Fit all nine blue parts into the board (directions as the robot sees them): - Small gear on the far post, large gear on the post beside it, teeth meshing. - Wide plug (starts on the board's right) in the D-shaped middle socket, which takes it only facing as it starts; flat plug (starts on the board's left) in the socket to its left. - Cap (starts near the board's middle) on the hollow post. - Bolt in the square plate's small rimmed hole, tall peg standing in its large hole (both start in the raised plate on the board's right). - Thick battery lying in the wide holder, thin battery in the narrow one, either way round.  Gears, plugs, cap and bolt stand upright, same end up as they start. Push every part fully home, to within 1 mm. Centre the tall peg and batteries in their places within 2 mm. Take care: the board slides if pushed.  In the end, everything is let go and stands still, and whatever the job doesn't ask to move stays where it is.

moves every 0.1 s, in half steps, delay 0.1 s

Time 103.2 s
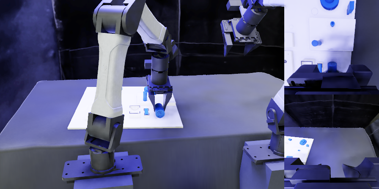C522 R587557493491571570599501512074 L515603467499597524600500504029

L500498500500500500472
L502498500500500500472
L504476504506500497490
L505454509513500491490
L507430513519500488490
L508408515528500485490
L508404515528500485490
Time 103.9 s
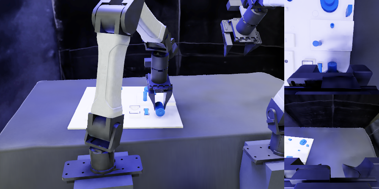C522 R587557493491571570599501512074 L515600468501596527600498504029

L507412511526500487490
L483446504509500493490
L464468502496502498490
L436482499482504502490
